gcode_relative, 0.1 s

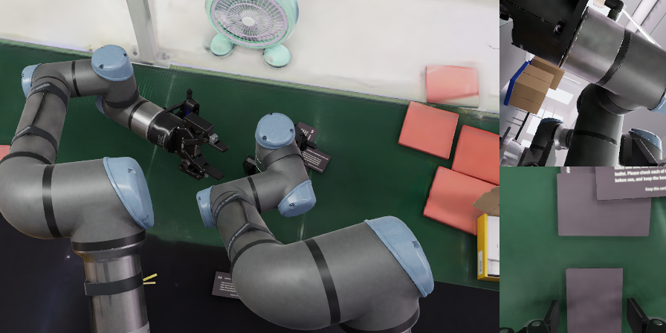R 641 -41 13, 1 0 -100, -35 -94 0, 65. L 590 59 237, -41 -90 14, 45 -6 89, 71. Camera 89 -87 1393, 40 7 -91, 17 -98 0

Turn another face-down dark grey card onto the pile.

T1 G91 G1 X0.0 Y0.0 Z0.0 A0.0 B0.0 C0.0 S64.9
T2 G91 G1 X0.0 Y-0.3 Z0.3 A0.0 B0.0 C0.0 S70.7
